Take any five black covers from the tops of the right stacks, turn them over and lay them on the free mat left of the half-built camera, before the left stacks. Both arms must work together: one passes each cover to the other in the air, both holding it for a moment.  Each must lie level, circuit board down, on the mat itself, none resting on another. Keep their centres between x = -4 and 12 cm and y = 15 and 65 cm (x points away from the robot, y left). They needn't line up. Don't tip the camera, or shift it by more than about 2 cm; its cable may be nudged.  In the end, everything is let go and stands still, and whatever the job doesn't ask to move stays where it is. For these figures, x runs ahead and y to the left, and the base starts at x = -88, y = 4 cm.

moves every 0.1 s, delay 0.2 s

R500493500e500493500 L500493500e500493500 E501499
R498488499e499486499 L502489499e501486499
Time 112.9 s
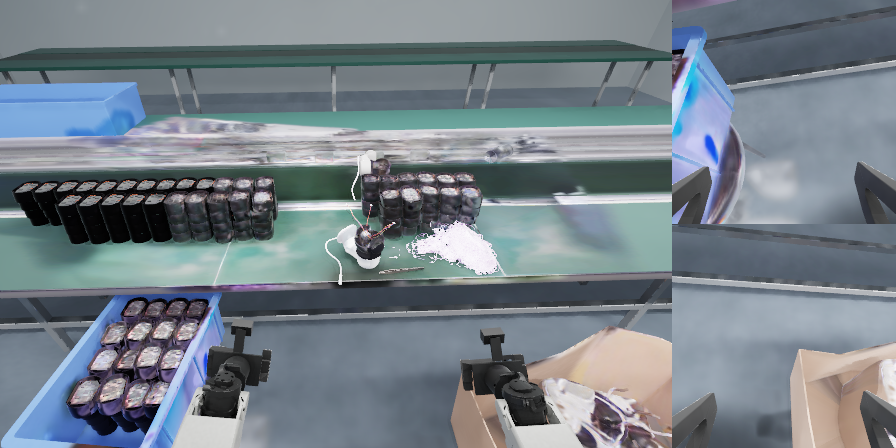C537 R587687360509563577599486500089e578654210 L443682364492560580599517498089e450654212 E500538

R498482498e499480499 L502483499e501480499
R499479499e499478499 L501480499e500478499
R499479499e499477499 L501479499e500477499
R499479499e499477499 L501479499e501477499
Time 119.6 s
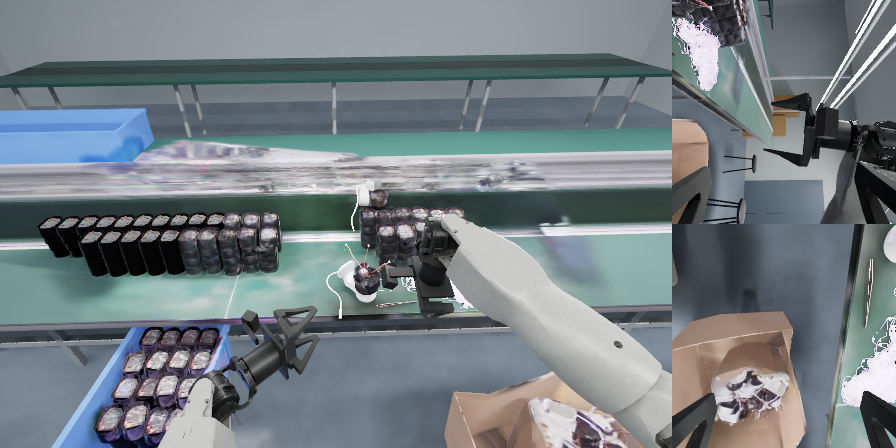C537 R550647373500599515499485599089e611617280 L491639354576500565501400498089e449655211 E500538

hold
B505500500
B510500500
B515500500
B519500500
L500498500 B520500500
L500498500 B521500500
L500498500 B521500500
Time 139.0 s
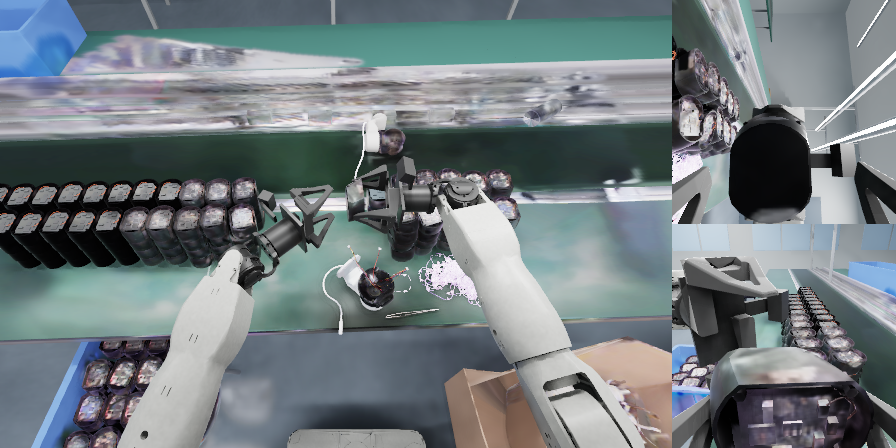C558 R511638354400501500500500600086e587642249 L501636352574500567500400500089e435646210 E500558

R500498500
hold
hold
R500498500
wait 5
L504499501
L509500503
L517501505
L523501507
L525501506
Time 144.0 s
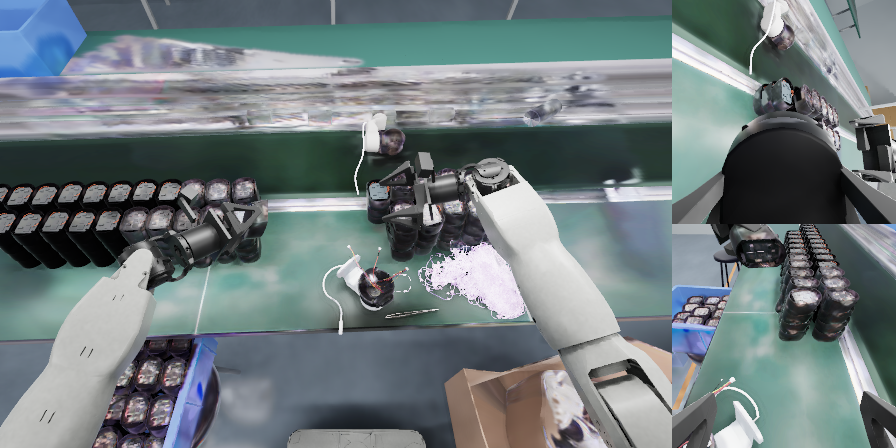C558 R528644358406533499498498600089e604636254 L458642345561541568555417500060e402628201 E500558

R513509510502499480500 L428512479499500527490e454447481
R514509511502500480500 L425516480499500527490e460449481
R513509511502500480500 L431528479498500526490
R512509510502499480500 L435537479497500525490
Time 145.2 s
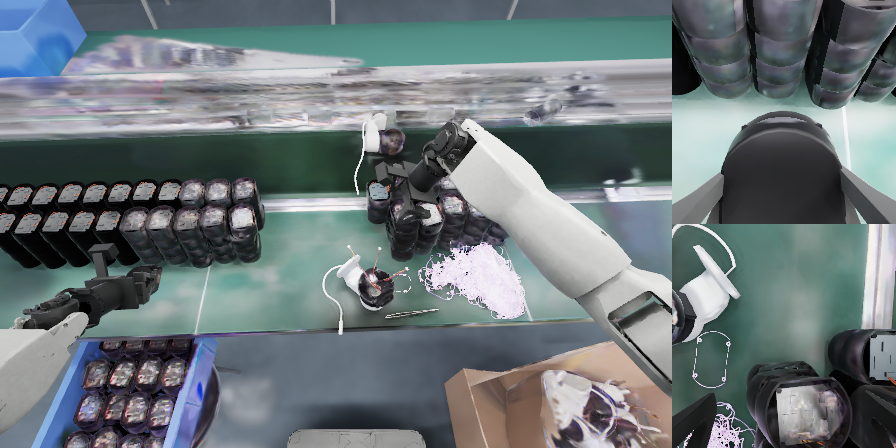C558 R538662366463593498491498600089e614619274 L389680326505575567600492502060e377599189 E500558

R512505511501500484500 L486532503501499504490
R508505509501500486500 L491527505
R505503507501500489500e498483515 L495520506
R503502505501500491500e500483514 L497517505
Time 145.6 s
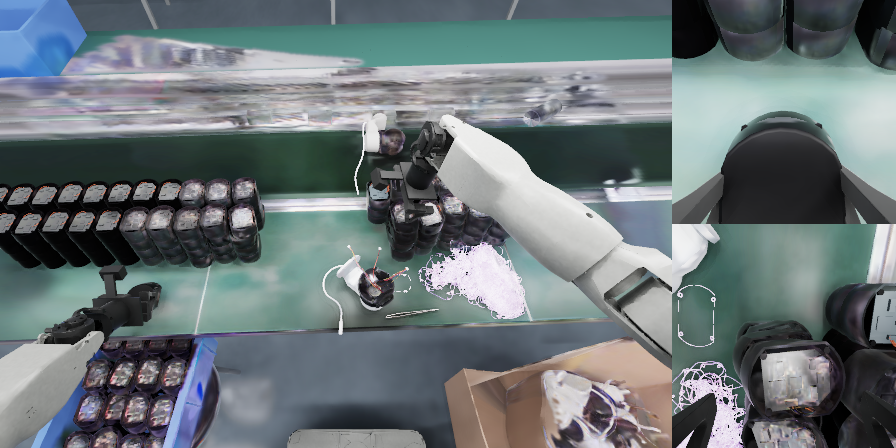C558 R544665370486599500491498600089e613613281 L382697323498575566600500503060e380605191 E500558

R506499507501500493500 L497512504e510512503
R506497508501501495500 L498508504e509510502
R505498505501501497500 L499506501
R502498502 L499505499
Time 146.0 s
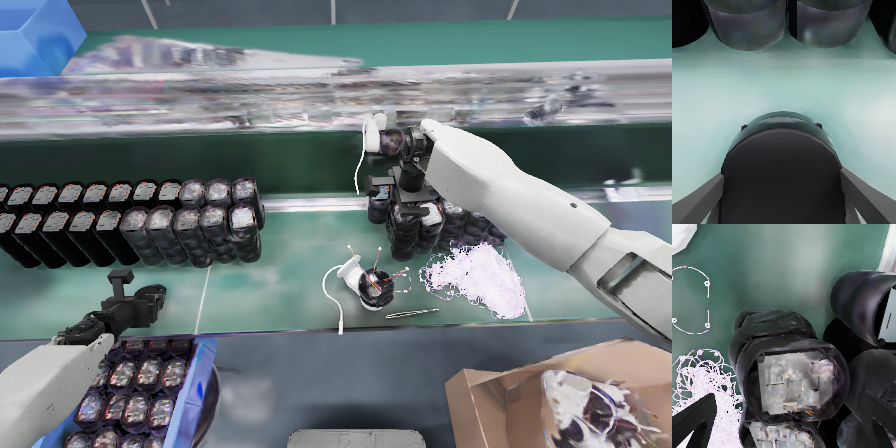C558 R544668370498600501489499599089e612610285 L382703325498574567600500502060e384610193 E500558

Re502493504 L499505497
Re502493504 L499504496
R502499501 L500504496
R503496503 L500504496
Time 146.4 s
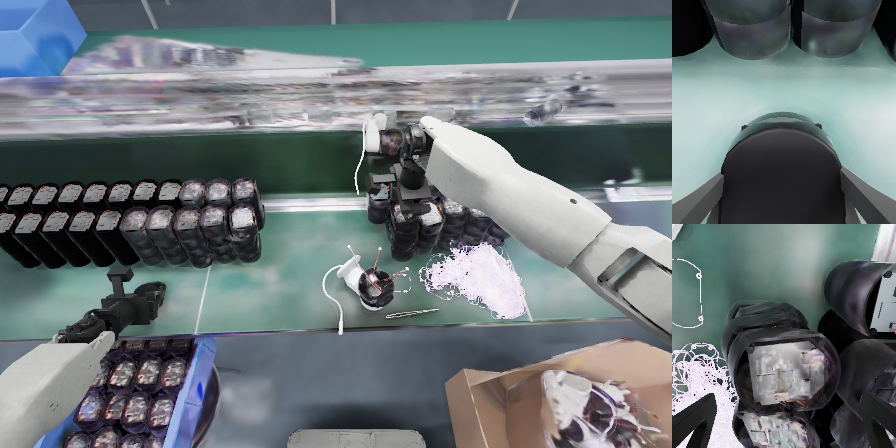C558 R545668371500600501489499599089e612608286 L381703326498573568600500503060e385611194 E500558

R502499501 L500504496
L500504496
L500503496
L500503496
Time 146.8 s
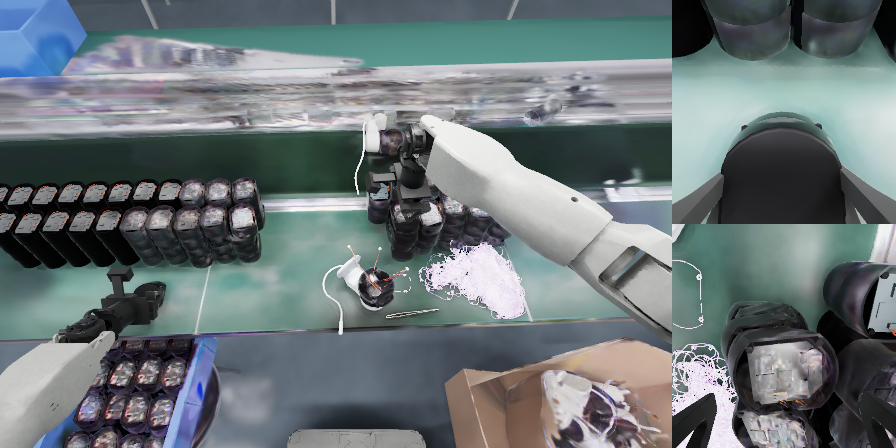C558 R545667372499600502490498599089e612608286 L381703327498573568600500503060e385611194 E500558

R500498501 L500503496
R500498501 L500502497
L500502497
L500502497
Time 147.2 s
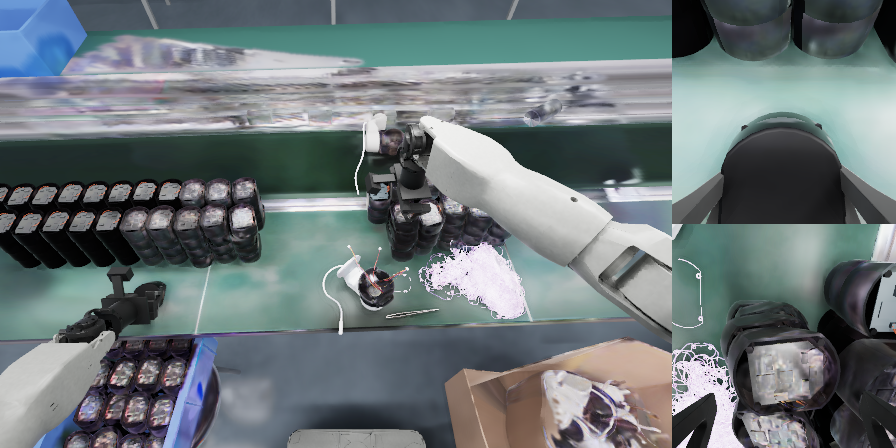C558 R545667372500600502490498599089e612608286 L381703327498573569600500503060e385611194 E500558

L500502497
L500502497
L500502497
L500502497
R500500499 L500502497499500501516
R499502499499500499500 L500502497499500501516
R499508498 L500502497499500500514
R499513498499501499500 L499495502
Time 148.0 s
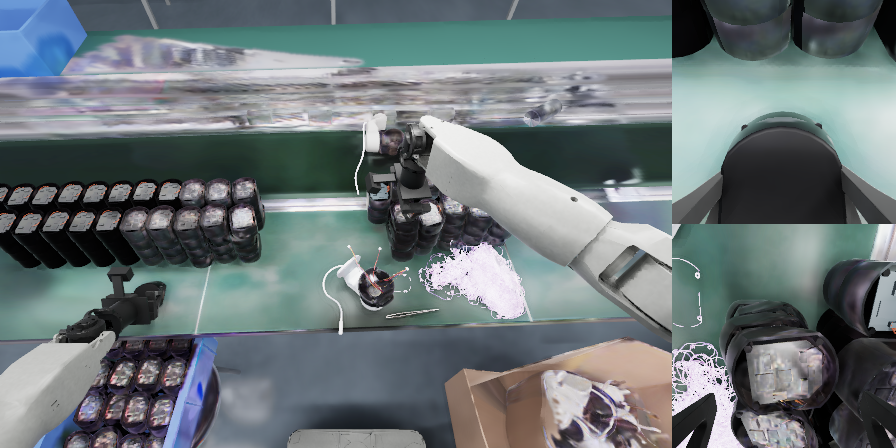C558 R545668372500600502490498600089e612608286 L381706325497574567600501503073e385612194 E500558

R497515498 L500495502
R497518498 L499495502
R498520496e497502498 L499496502
R498519495e498502498 L499497501
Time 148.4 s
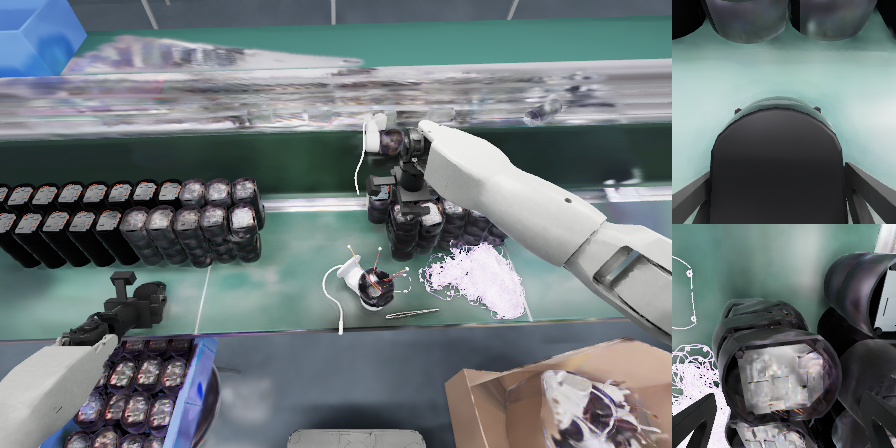C558 R546672373501600501492499600089e611608286 L382706325498574567600500503074e385612194 E500558

R499512496 L500498500
R499507499 L500498500
R498503499
R497500499
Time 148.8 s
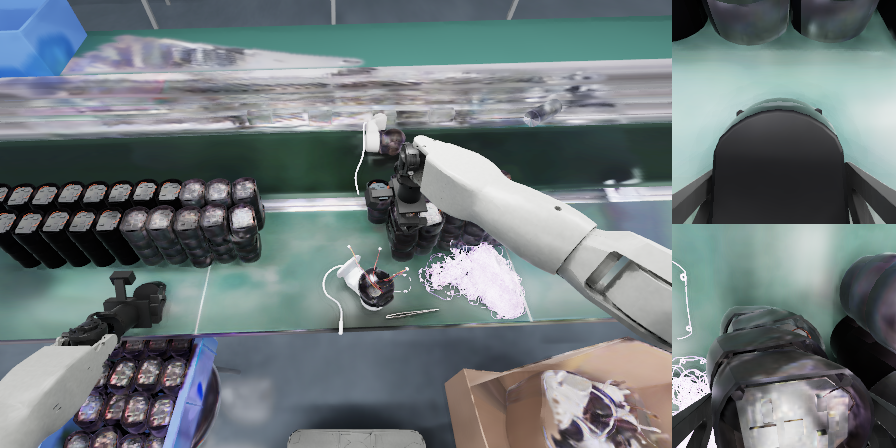C558 R546680370502600500492500600089e610610285 L382706325498574567600501503074e385612194 E500558

R497499500500500501479 L500498501
R498499500500500501479
R498499500500500501483
R498498499500499500483
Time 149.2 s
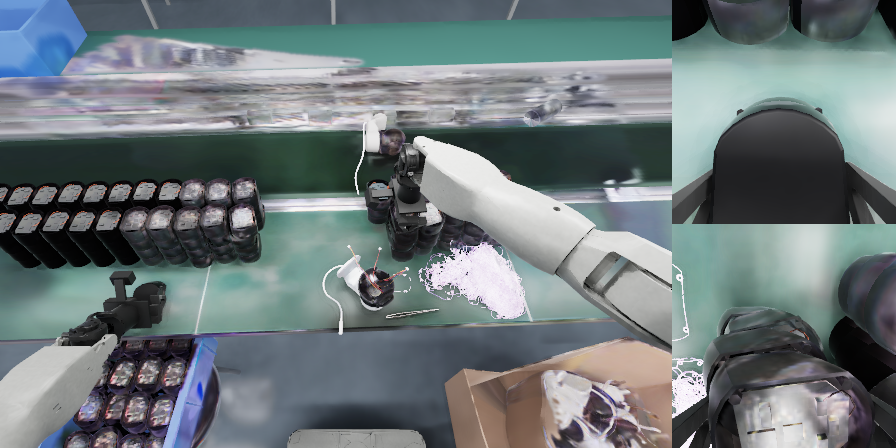C558 R546680371502600501492499600086e610610285 L382706325498574567600501503074e385612193 E500558

R499499499500500500483
R499498500 L500498500
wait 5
R500497500 L500495500
R500495499 L500491500
R500489500 L500478499
R500483500 L499468498
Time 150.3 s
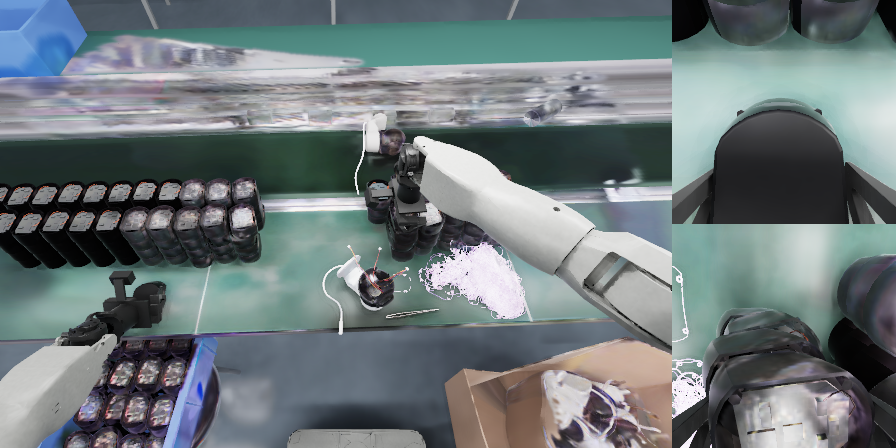C558 R546680371501600501492499600086e610610285 L382705325498574567600500503074e385611193 E500558

R500476501 L500456497
R503471503 L501450496
R502467504501500502490 L508448496499501498500
R500466503501500503490 L514449496499502496500e492481485
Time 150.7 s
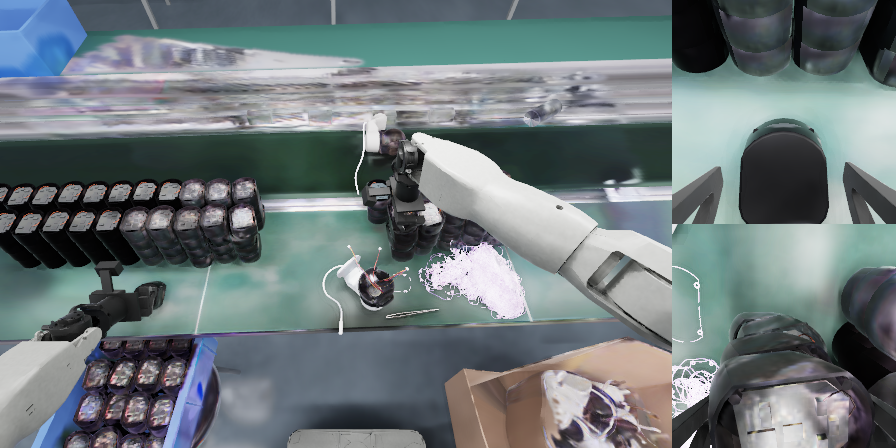C558 R544675369501600499491501600086e611609286 L381691325497573568600500504074e381605190 E500558

R496469499500501509490 L526450498499502492515e499491485
R492472497500501514490 L536451499499501489515
R487477493500501521490e517505485 L549452502499501484509
R485486488499501525490e515512479 L554450506500501482500
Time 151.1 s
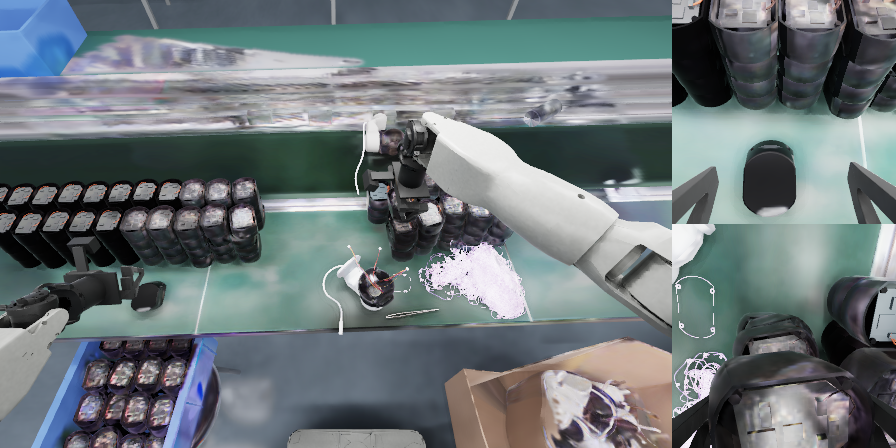C558 R541660370488599501492498600086e615608285 L388665327505573568599490503087e378598185 E500558

R484488485497501527490 L558451510501501479500
R482489484497501528490 L561450515502500478500
R479487485498501529490 L562457517502500478500
R478488484498501529490 L562464518502501478500e505512520
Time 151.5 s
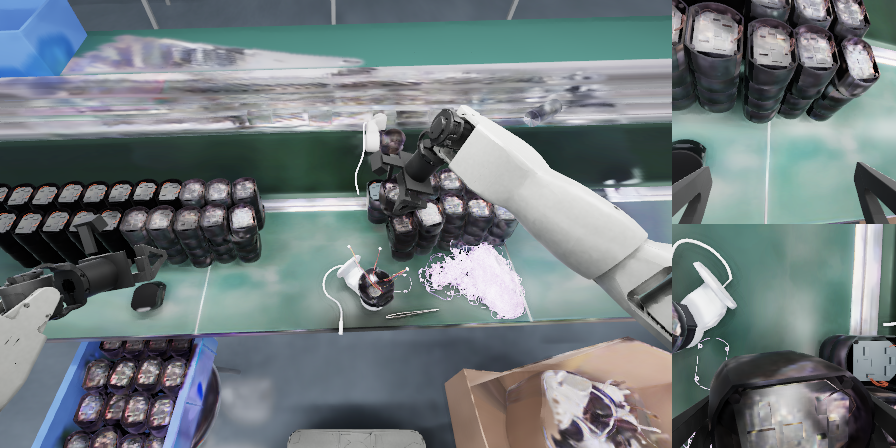C558 R533653367451587500494497600086e619613277 L411648329526570567593462503088e381603185 E500558

R478488484498501530490 L563477517501501477500e504510523
R476487484498500530490 L558484518502500479500
R474486483498500530490 L558487521503500478500
R475486485498501530490 L562491520502500477500
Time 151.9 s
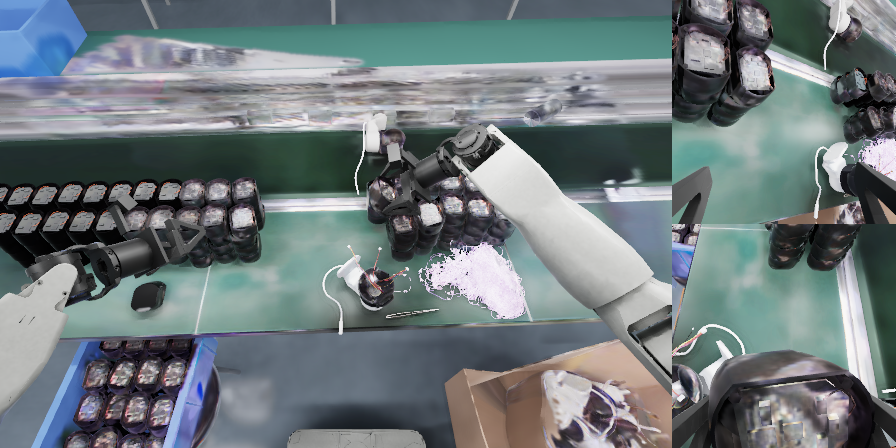C558 R527647363423564500497497600086e618622268 L433640333545559566578438502088e384610191 E500558

R477486487498501528490 L561494520501500477500e532534521
R478488487497501526490 L560491521502499477500e537534521
R481489489498501522490 L559491521502499477500
R484489492499501520490 L559492520502499476500
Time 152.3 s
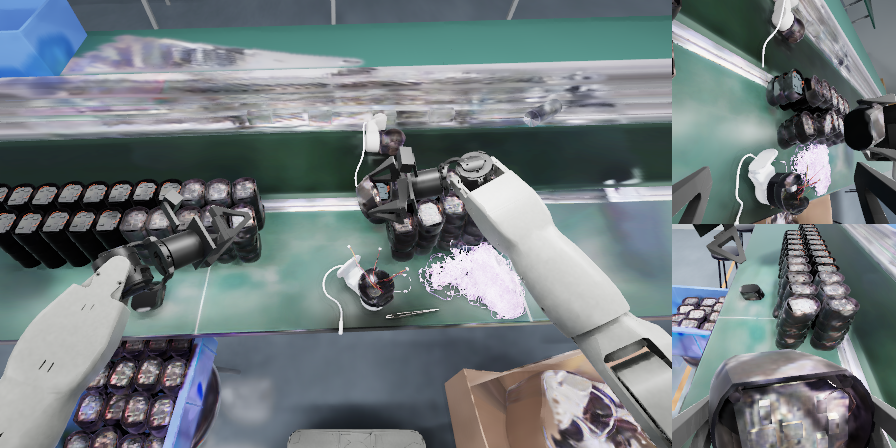C558 R518641358404528499498498600086e610632258 L458639339562542566555417501088e396623198 E500558

R489492495499500514490 L558494518501500477500
R493493497499500510490 L554494517501500479500
R497495498500500505490 L547493516501499482500
R500496500 L541493515501499484500e545520512
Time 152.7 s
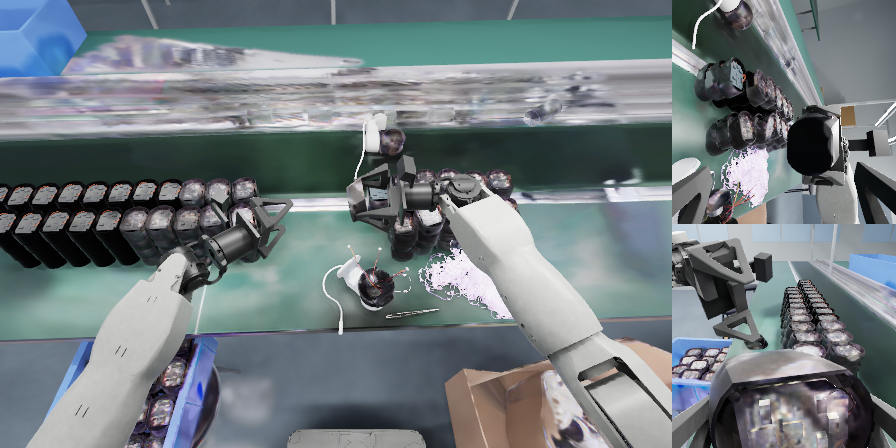C558 R512638355400504500500500600086e603637253 L481638345572520567527404500088e412636205 E500558

R501497501 L533495512501500487500
R501497501 L529496510500500489500
R501497501 L521497506500500493500
R501497501 L512496505500500496500
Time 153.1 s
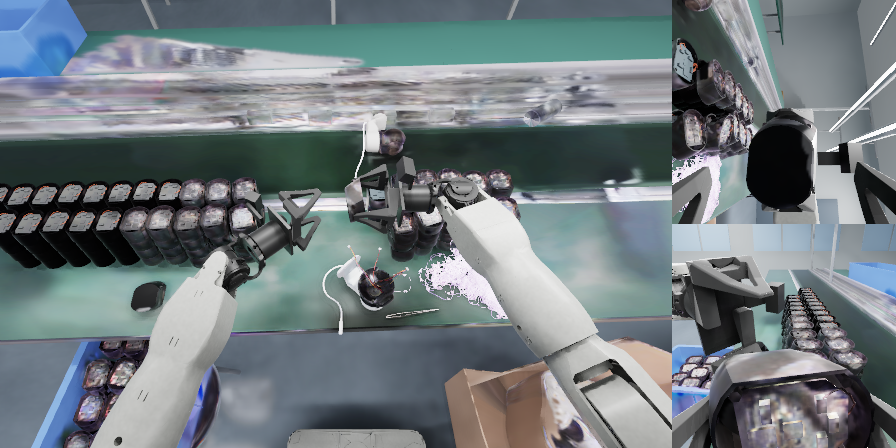C558 R511638354400501500500500600086e601638252 L496637350574504567506400499088e427643209 E500558

R501497501 L505496504
R500498500 L502496503
L501496502
L501497501
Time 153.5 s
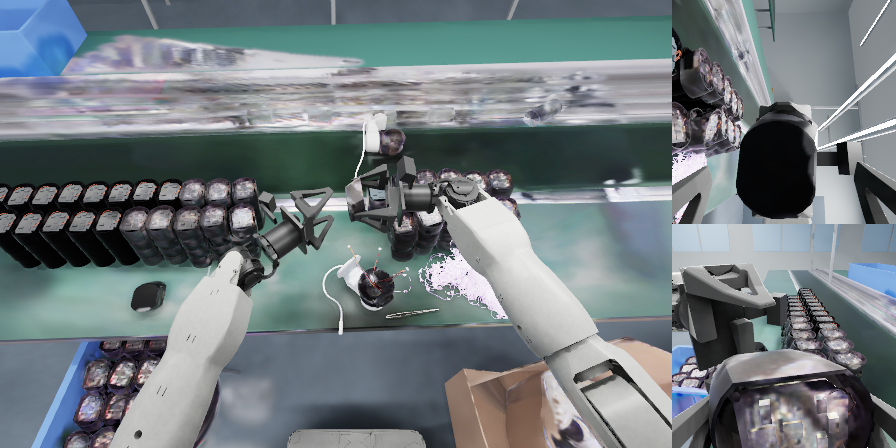C558 R511637354400501500500500600086e601638252 L501637351574501567501400499088e432645210 E500558

L501497501
L500497501
L500498501
L500498501
L500498501
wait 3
L505499501
L509500502500500499500
L518500505
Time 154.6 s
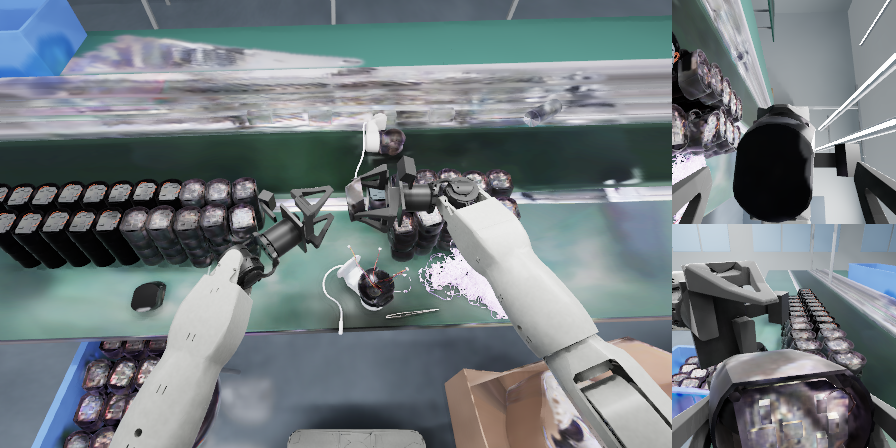C558 R511637354400501500500500600086e601638252 L501636352574501567501400499088e432645211 E500558

L525500506
L525498506
L522497506
L514499505
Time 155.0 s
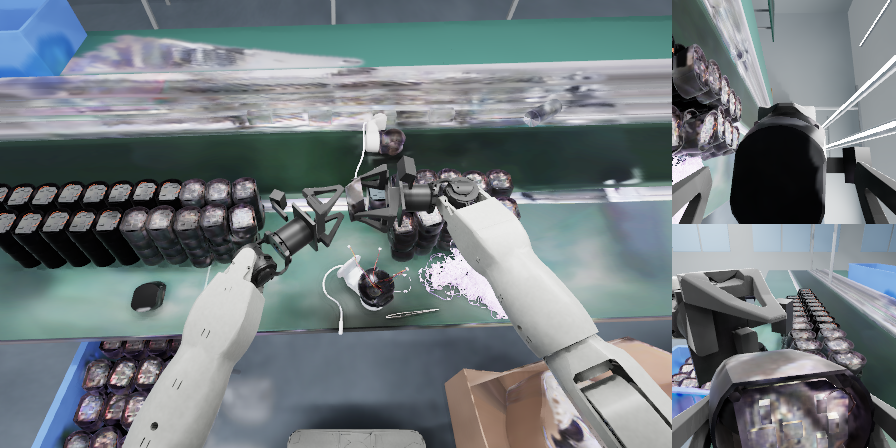C558 R511637354400501500500500600086e601638252 L507638353574500567501400499088e436646213 E500558

L509499503
L504499501501499500460
L502499500501500500460
L502499500500500499465
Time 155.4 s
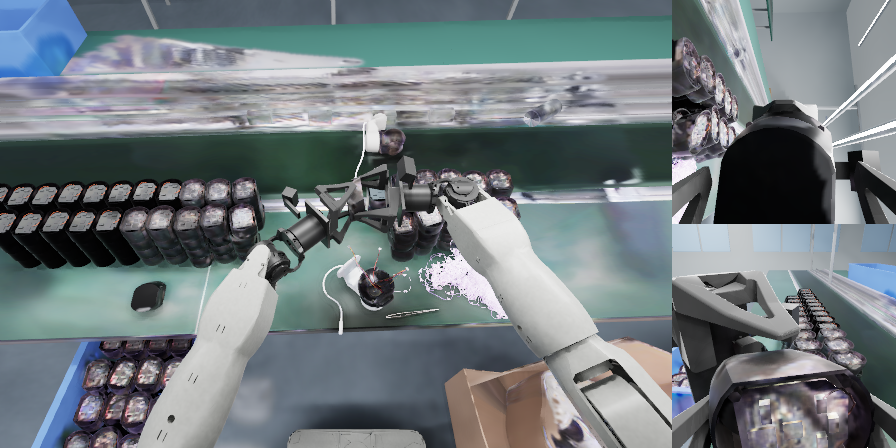C558 R511637354400501500500500600086e601638252 L512637355574500567500400499082e439647215 E500558

L502499499500500500479
L501499499500500500479
L501499499500500500479
hold
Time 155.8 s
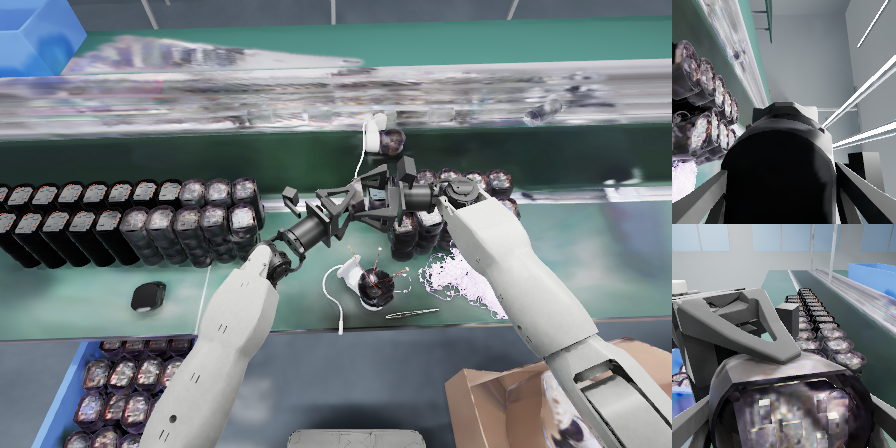C558 R511637354400501500500500600086e601638252 L512638355574499568500400498061e440647215 E500558

L501498499
L501498500
hold
R500498500500500500514
R500498500500500500505
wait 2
L499498500
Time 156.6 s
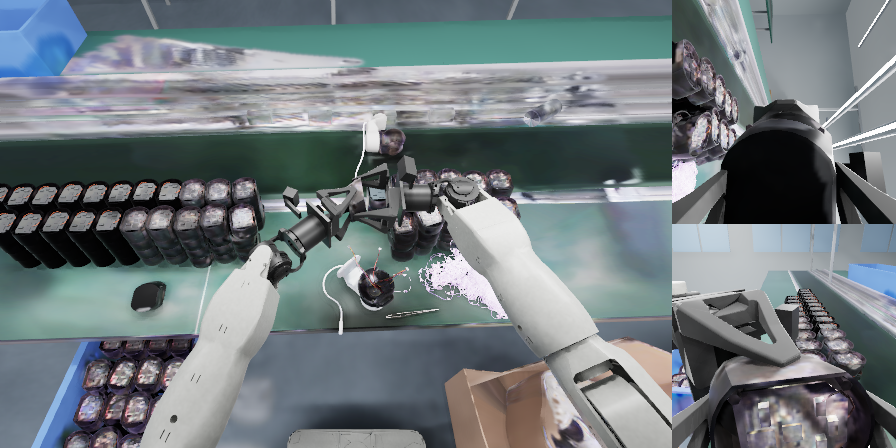C558 R512637354400501500500500600089e601638252 L513638355574500568500400499061e440647215 E500558

L499498500
hold
R504499500 L496498500
R507499500 L493499500
R513499500 L485499499500501501490
R519499500 L476500498500500502490
R523500501 L463501495500500507490e479493491
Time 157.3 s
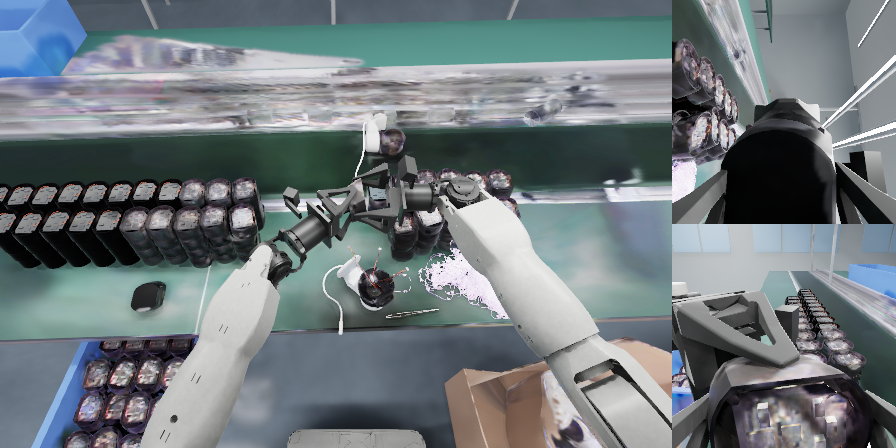C558 R512637354400501500500500600089e602638252 L512638355574499567500400499061e439647215 E500558

R524501502500500498500 L456502491500500511490
R521505504500500494500 L450503487500500517490
R520506507500500492500 L446505484499500522490
R517508511500500488500 L441505481499500525490
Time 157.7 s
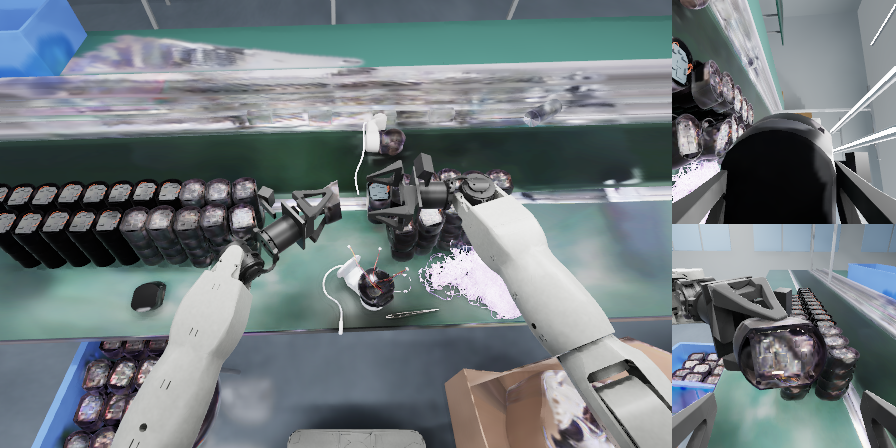C558 R521637355400503500500499600089e607636253 L495639353573510568514401499061e428643211 E500558

R513509515500500484500 L440505480500500526490
R511511518500500481500 L440507479499501527490
R512511521501500479500 L440508478499501528490
R514511524501500478500 L440511478499501528490
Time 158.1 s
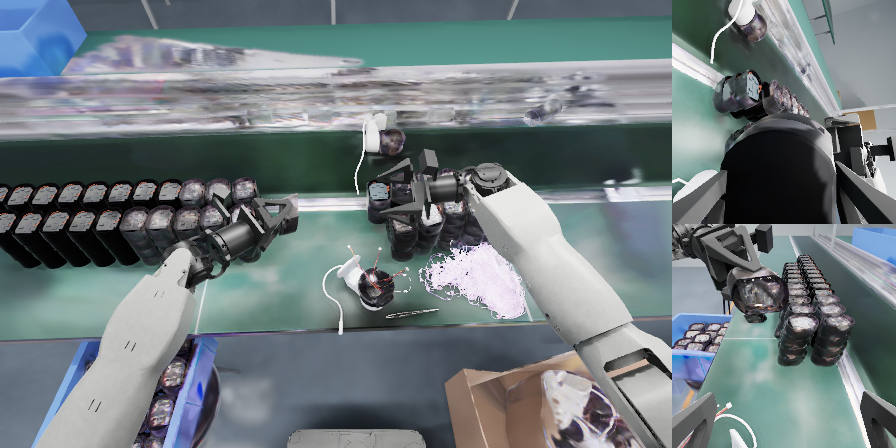C558 R526641359402520499499500600089e611632257 L474641347565532569544410500061e411635205 E500558

R516511525501501477500 L440516478499500527490
R516510525501501477500 L440528478498500527490
R515511524501500478500 L440536478498500527490
R514511524501500478500 L440544478498500527490
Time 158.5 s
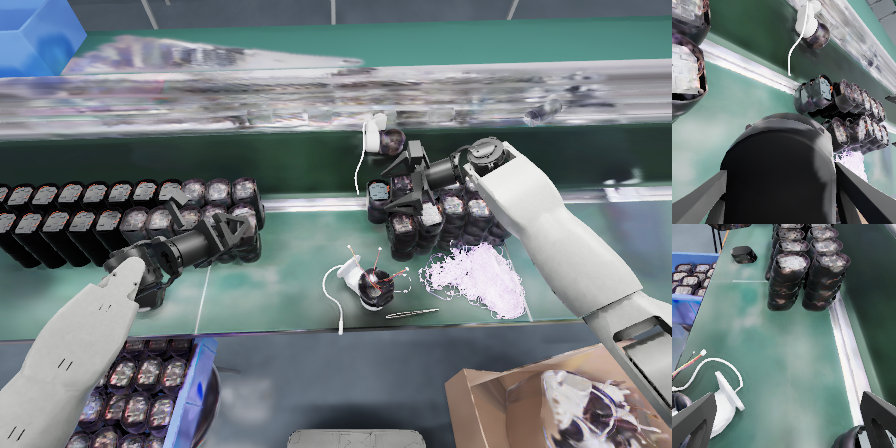C558 R530648367413549499499499600089e615625266 L450646340548554569574433501061e394621198 E500558

R514511525501500477500 L440550478498500527490
R513509524501500477500 L442552480498499525490
R513508526501500478500 L445552482498499524490e492486491
R511508525501500478500 L454551483498500520490e498494493
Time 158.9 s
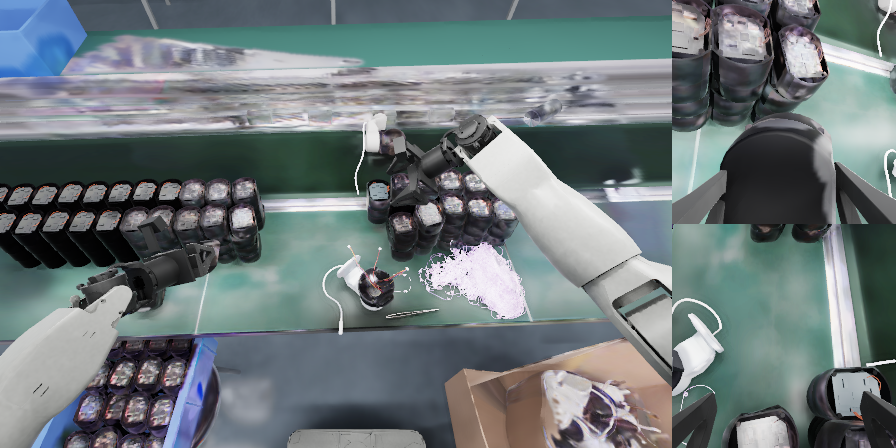C558 R536655375434575500498499600089e614617277 L426663333524569569594465502061e385610192 E500558

R509508524501500478500 L460550486499499517490
R509508522501500479500 L469546490500499512490
R509507523501500480500 L475541493500499510490
R509507521500500481500 L485533499500499506490
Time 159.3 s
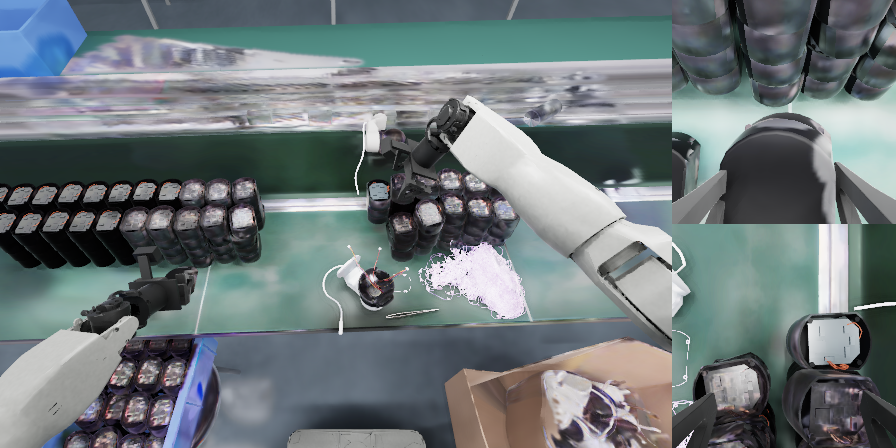C558 R541661384461592500498499600089e610608287 L409684326504574567600492502061e383608190 E500558

R507506519500500482500 L492527503501499503490
R504504516501500486500 L497520506
R503503514501500488500 L498518505
R503503510500500491500 L499512504
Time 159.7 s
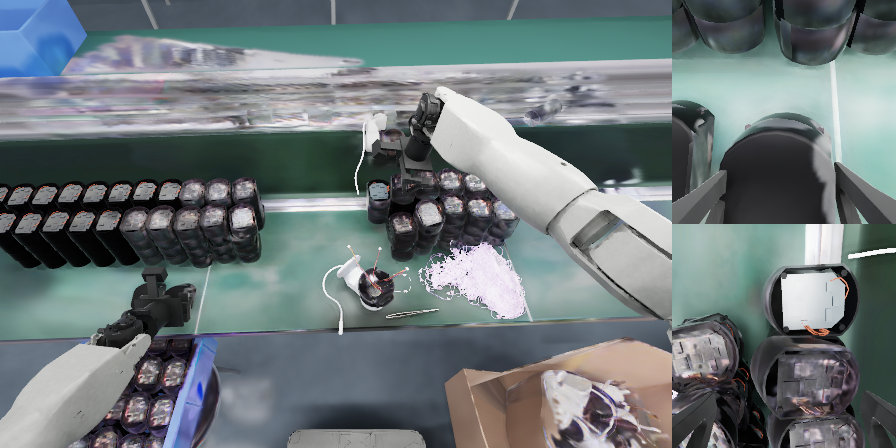C558 R545666391486599500497499600089e602602295 L404700324498575566600500503061e386612191 E500558

R503502508500500492500 L498509504
R501500505500500496500 L499507502
R500499503 L498507499
L498506497
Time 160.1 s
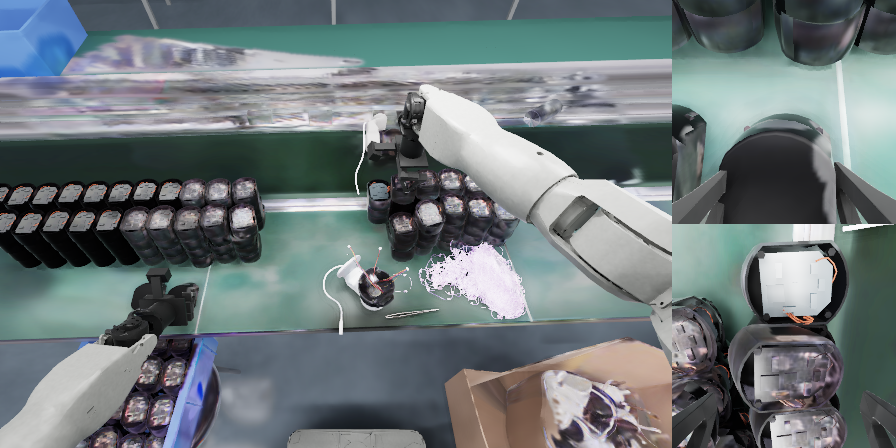C558 R547667395498600501497499600089e596599299 L403703326498573568600500503061e388615192 E500558

L498506496e505503498
L498506496e505503498
L498506496
L498505496
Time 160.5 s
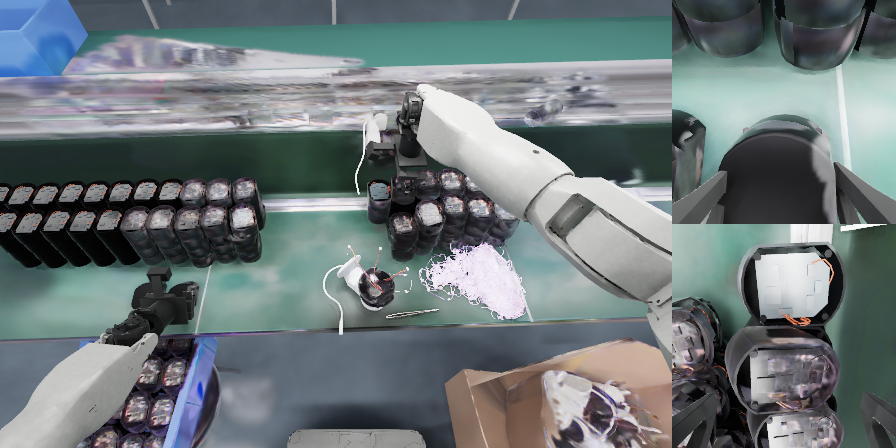C558 R546668395499600501497499600089e595599299 L404703327498572569600500503060e389616193 E500558

L498505496
L498505495
L498505495
L498505496
L498505496
L498505496
L498505495
L498505496
R500500499500501499500 L498505496498500500516
R500502499 L498505496498500500516
R501507499 L498506495498500501514
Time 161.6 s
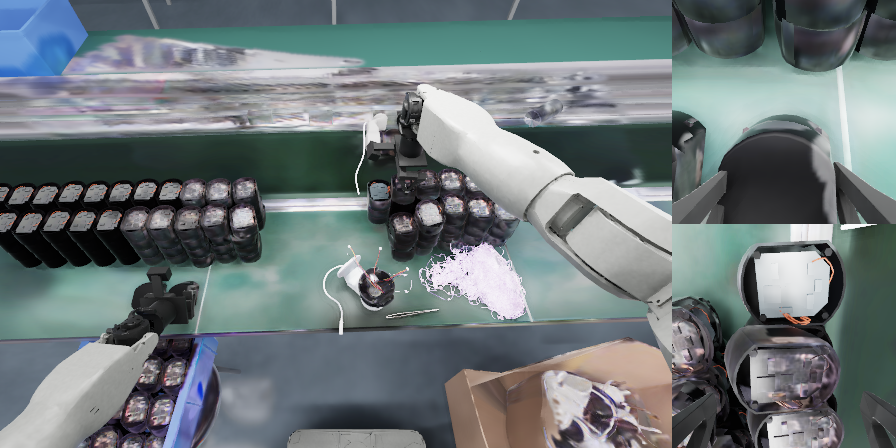C558 R547668395499600501497499600089e594599299 L404703327498572569600500503061e390616193 E500558

R501512499500502499500 L500501498
R500516499
R498520498
R498519497
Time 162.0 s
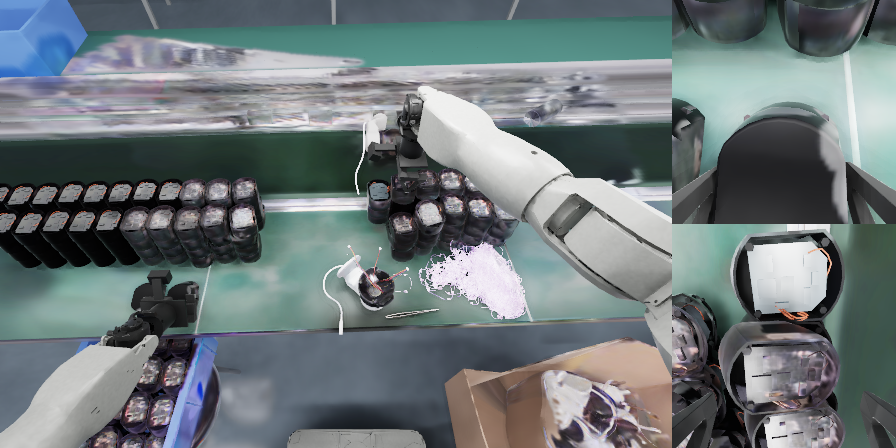C558 R548670396500600501499499600089e594599299 L403706326498574568600500503074e390616193 E500558

R497517497 L499498500
R498513497
R498509497
R498505498
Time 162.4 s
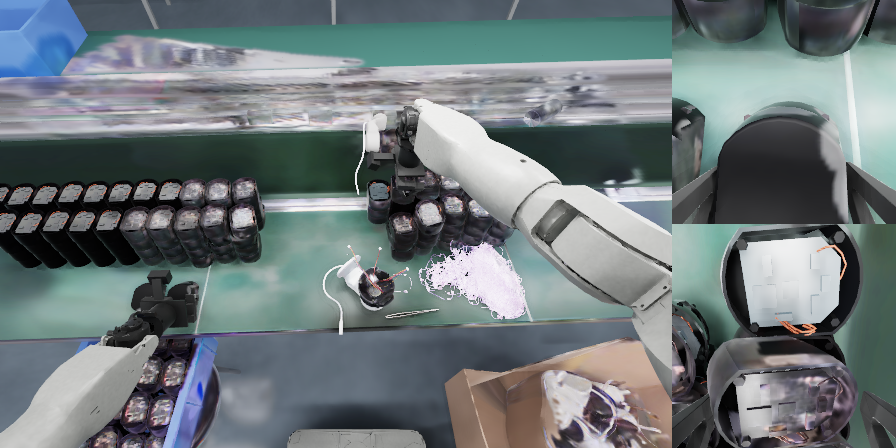C558 R548678395501600501500499600089e591602298 L403706326498574567600500503074e390616193 E500558

R498502499
R498500500500500500479
R498499500500499500479
R498499500500499500483
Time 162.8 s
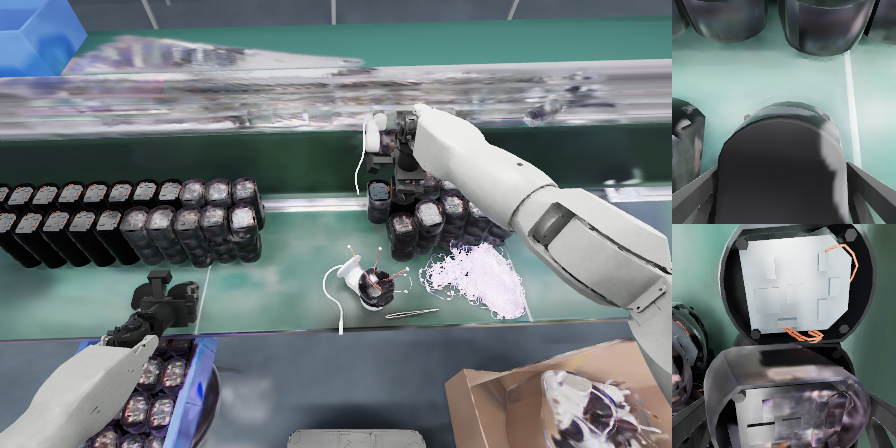C558 R548679395501600501500499600086e590602298 L403706326498574567600500503074e390616193 E500558

R498499500500500500483
R499499500500500500483
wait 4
R500497500 L500495500
R499496500 L500491500
R499489500 L501479499
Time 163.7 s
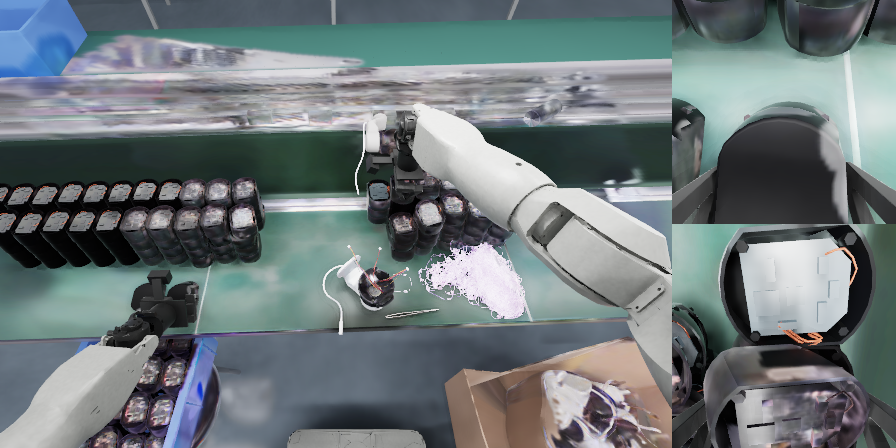C558 R548679395501600501499499600086e590602298 L403706326498574567600500503074e389616192 E500558

R500483500 L498468498
R500475500 L499455497
R503470502 L500450496
R503466503501501502490 L508448496500501497500
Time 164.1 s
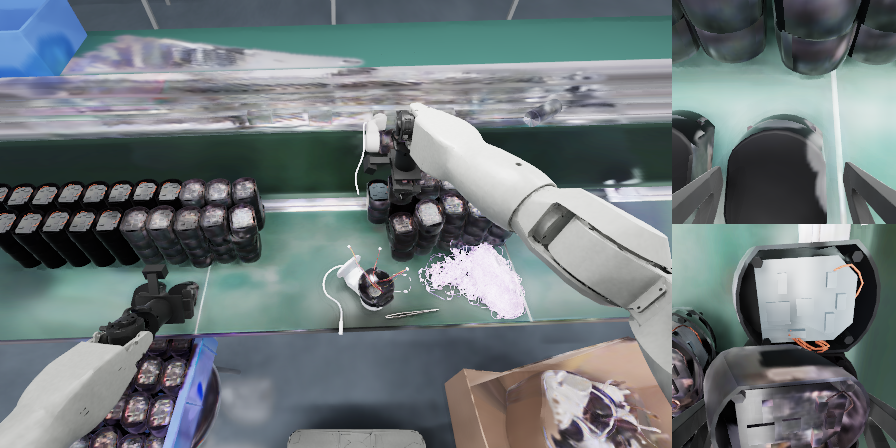C558 R545677393501600500498500600086e591602298 L403696326498574568600500504074e387613191 E500558

R501465502501501504490 L513449497499501494500e493485487
R496468495501501510490 L524448500499501490515e500495488
R492471489501500514490 L532448502500500486515
R489476482500500521490 L544449505500501481509
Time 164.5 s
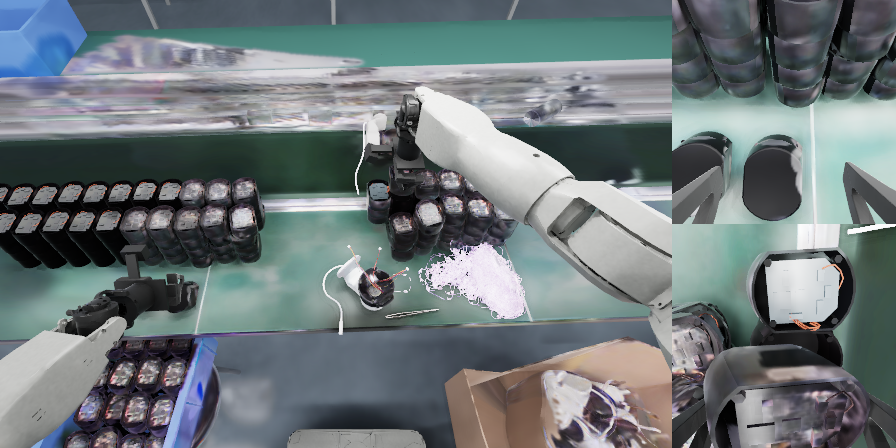C558 R544666393497600501498499600086e597600298 L405674327501573568600495503077e382606187 E500558

R486485475499501525490 L549450507500501479500
R484490470499500527490 L552450513501500477500
R482490468499500528490 L555449517502500476500
R480488468499500529490 L554456519502500475500e511517520
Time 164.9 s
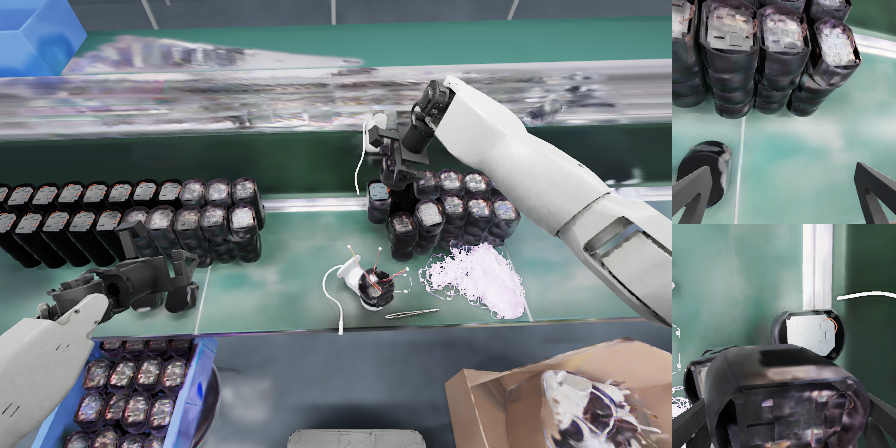C558 R537655387466594502499498600086e606605291 L422655328521572567595469503088e385609187 E500558

R479486468499500530490 L554463519502500475500e509514523
R478487468499499530490 L553477519502500476500
R477487468499499530490 L551483521502500476500
R477486468499500530490 L555491520501500474500
